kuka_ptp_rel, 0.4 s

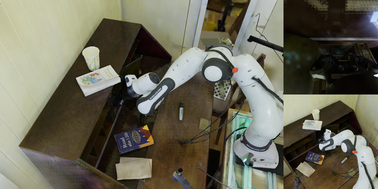R joints -22 48 18 -104 4 194 -21, 786 -77 33, 69 4 -72, -4 100 1, 56. Camera 378 709 1137, 18 -61 -77, -96 -29 0

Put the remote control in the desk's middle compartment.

PTP_REL {A1 0.65, A2 1.63, A3 -0.45, A4 2.20, A5 0.04, A6 -0.50, A7 -0.03}
GRIP(15.7)
